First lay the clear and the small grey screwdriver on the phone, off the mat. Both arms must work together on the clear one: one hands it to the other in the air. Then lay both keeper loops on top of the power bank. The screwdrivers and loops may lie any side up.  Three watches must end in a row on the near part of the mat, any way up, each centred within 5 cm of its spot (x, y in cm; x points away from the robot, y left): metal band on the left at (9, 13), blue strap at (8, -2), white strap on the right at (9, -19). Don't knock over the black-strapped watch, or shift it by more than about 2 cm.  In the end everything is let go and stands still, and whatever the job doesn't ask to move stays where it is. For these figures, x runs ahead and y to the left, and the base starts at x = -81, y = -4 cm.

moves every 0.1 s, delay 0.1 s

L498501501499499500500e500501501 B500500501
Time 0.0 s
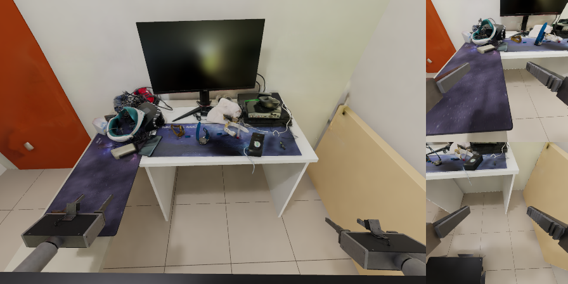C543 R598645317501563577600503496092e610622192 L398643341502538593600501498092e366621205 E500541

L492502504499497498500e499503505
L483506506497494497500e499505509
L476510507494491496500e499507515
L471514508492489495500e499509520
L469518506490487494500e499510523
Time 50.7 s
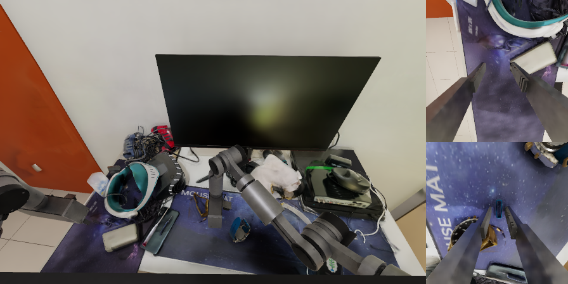C543 R500680335501600500496500400009e549609288 L388656320502599517599501486040e370628262 E500541

R500500500500500500492
R500500500500500500493
R500500500500500500493
R500492500
R500483500
R508473499
R517466498
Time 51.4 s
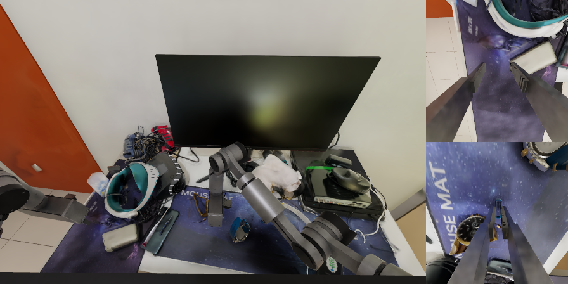C543 R500673335500600500496500400009e550609288 L388656320502599517599501486040e370628262 E500541

R521467497
R523470497
R517478498
R512485499
R506493499e499502497
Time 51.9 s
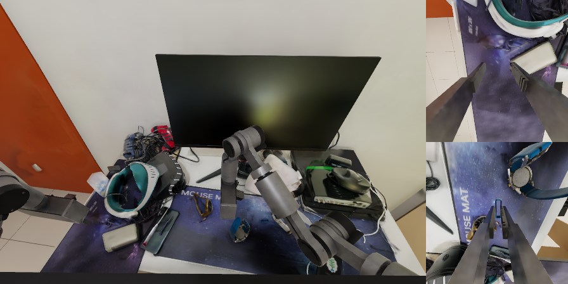C543 R510660334501600500496500400009e554611290 L388656320502599517599501486040e370628262 E500541

R501498500e497502496
hold
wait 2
R503501501e503502500
R509501505501502502492e511506502
R519502511502504504492e522511504
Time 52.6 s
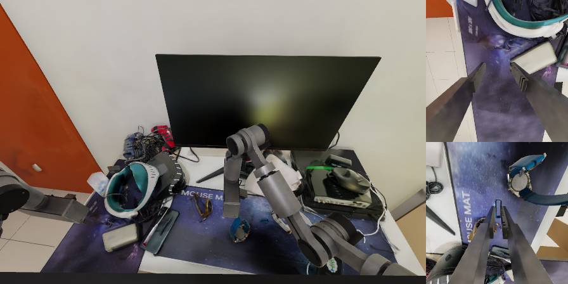C543 R511659334499600501496501400009e557613290 L388656320502599517599501486040e370628262 E500541

R529503514503505505492e533514506
R538503514503505505492e543516506
R546503512504505505493e552517504
R553503507504505505493e559517500
R558503498504503503493e565516495
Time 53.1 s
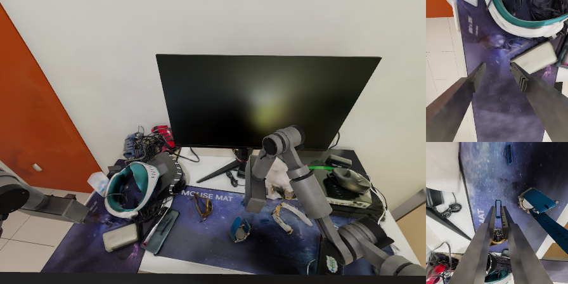C543 R532660341489599508486506401009e580620291 L388656320502599517599501486040e370628262 E500541

R560503488504501501493e569513490
R561504478503498500493e572509484
R561505467501496498493e572504478
R559506457500495497493e569499474
R556507449498494496493e565495470
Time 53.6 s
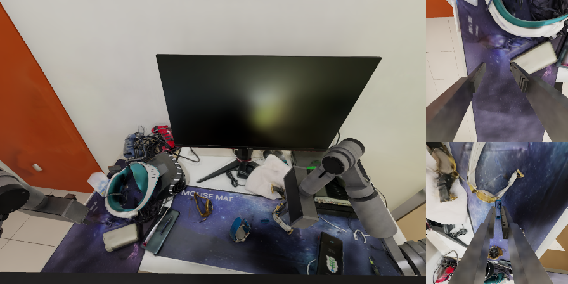C543 R563662327489599512491511401009e614623283 L388656320502599517599501486040e370628262 E500541

R552506444496494494493e558490470
R546505444495494494493e550487472
R540504447494494494493e542486473
R533503453495495495493e533487477
R524502464496496496493e523490482
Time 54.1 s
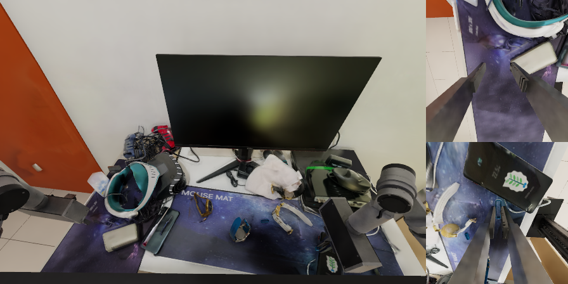C543 R585664299498600503503503400009e638619270 L388656320502599517599501486040e370628262 E500541

R514501478497498497493e513494490
R505500492e505497497
hold
hold
hold
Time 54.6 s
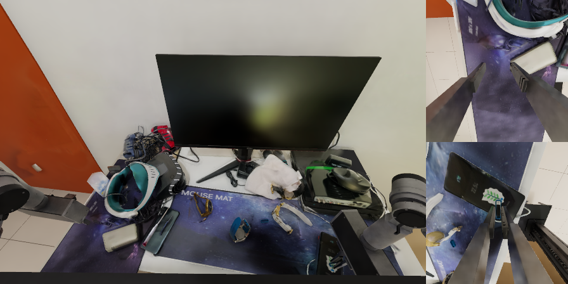C543 R589664294500600500505500400009e644616266 L388656320502599517599501486040e370628262 E500541

hold
R502506500
R504512500
R505514500
R503509500
R501509500
R501512500
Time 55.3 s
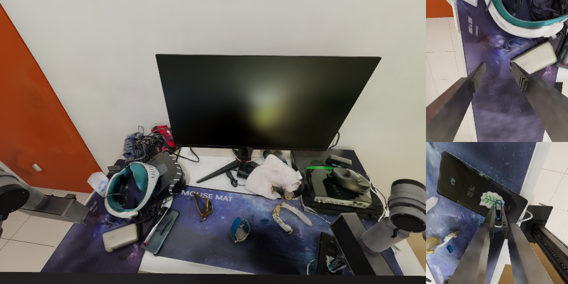C543 R590670294500600500505500400009e646616263 L388656320502599517599501486040e370628262 E500541

R501512500
R500506500
hold
R500500500500499500514
R501500500500499500514
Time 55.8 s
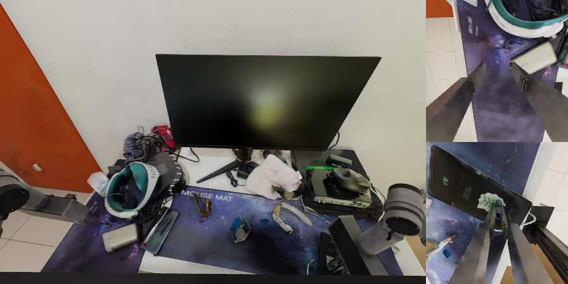C543 R590672294500600500505500400013e646616261 L388656320502599517599501486040e370628262 E500541

R501500500500500500509
hold
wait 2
R500492500
R500483500
R501472507500500500506
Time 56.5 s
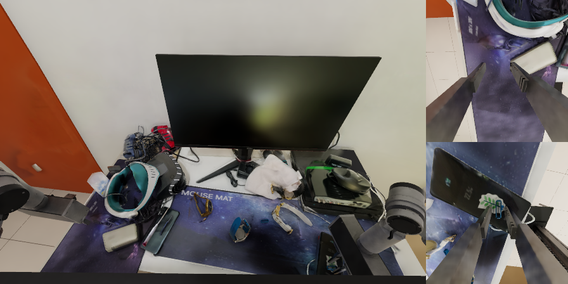C543 R591669294501600500505500400022e646615264 L388656320502599517599501486040e370628262 E500541

R501465514500500500506
R501465520
R502468522
R502476517
R501483511
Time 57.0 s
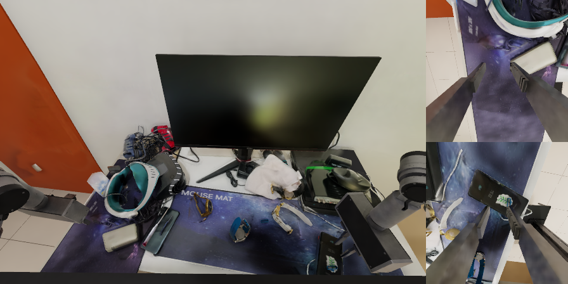C543 R592653303501600500504500400027e643612275 L388656320502599517599501486040e370628262 E500541

R500492505
R500498502
hold
hold
R495501505500500501500e496502502
R480505518500500503500e484507510
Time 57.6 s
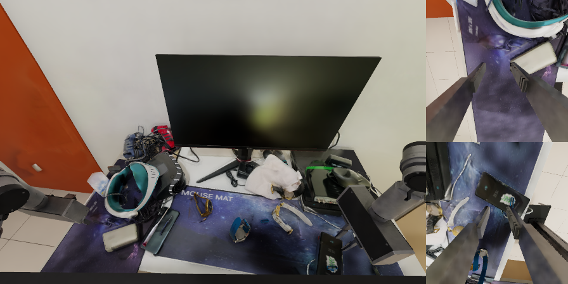C543 R592651304500600499504499400027e638612280 L388656320502599517599501486040e370628262 E500541

R463511532500501505500e469511520
R449516542500500505500e455514526
R440521545e444513528
R437523541500498500500e438511526
R440523533500496498500e438507521
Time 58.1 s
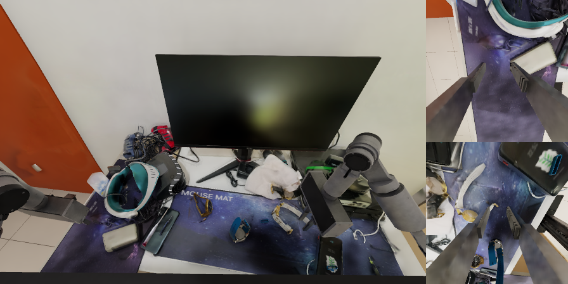C543 R566660325495600499505499400027e618617290 L388656320502599517599501486040e370628262 E500541

R448521525500496496500e444504515
R460517516501496496500e455501510
R475510508501497497500e472500505
R490504503e488500502
R498500501
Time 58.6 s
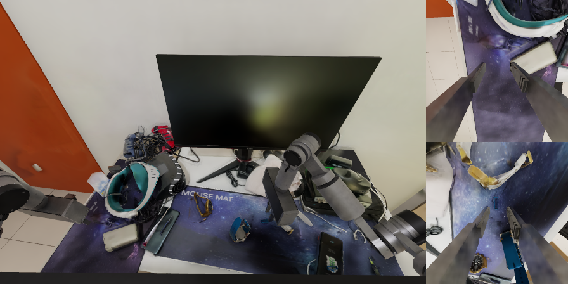C543 R547667332500600500511500401027e598619295 L388656320502599517599501486040e370628262 E500541

hold
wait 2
R501506501
R501512502
R501512502
R500512501
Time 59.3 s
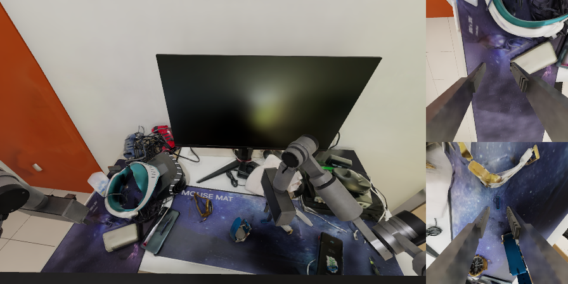C543 R547670333500600500511500401027e597619294 L388656320502599517599501486040e370628262 E500541

R500514501
R500515500
R501514500
R501511500
R500511501
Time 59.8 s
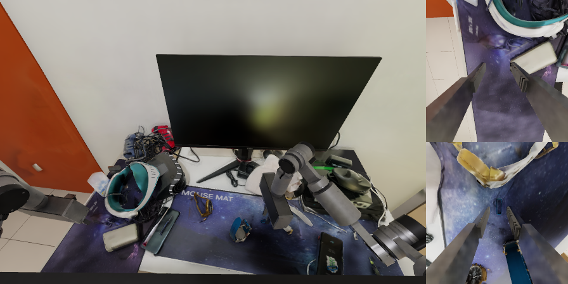C543 R548677334500600500511500401027e598621292 L388656320502599517599501486040e370628262 E500541

R500513500
R500509499
R500503499
hold
R500500500500500500473
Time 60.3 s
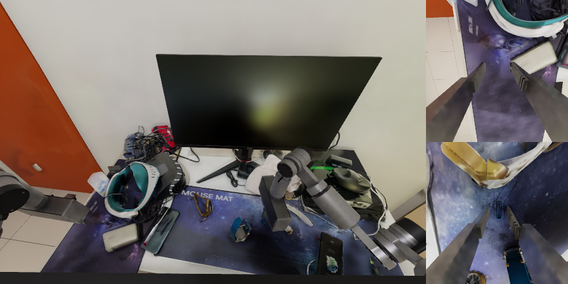C543 R547681334500600500511500401027e598622291 L388656320502599517599501486040e370628262 E500541

R500501500500500500473
R500501500500500500483
R500500500500500500493
R500500500500500500492
R500500500500500500492
R500488500
R500477500
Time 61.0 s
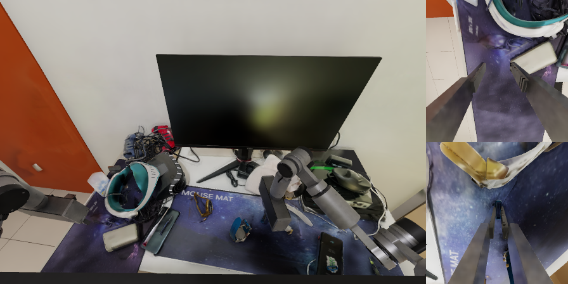C543 R548679333501600500511500401009e598621292 L388656320502599517599501486040e370628262 E500541

R500463501
R500454501
R499462501
R499473501e490494507
R500486500e492499502
